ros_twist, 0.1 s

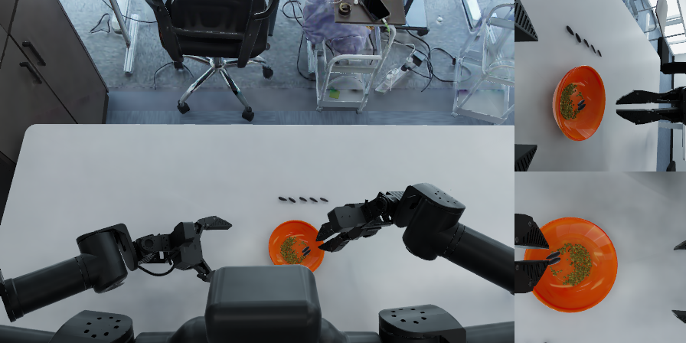R 283 -178 99, -12 45 -88, 97 24 -1, 14. L 275 41 92, 17 -85 -50, -98 -19 0, 108. Camera 11 3 1150, 41 -1 -91, -2 -100 0

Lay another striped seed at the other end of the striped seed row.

right_twist: {linear: {x: -0.029, y: 0.045, z: -0.013}, angular: {x: 0.01, y: 0.05, z: 0.91}}
right_gripper: {position: 0.012}
left_twist: {linear: {x: 0.000, y: 0.000, z: 0.000}, angular: {x: 0.00, y: 0.00, z: 0.00}}
left_gripper: {position: 0.107}
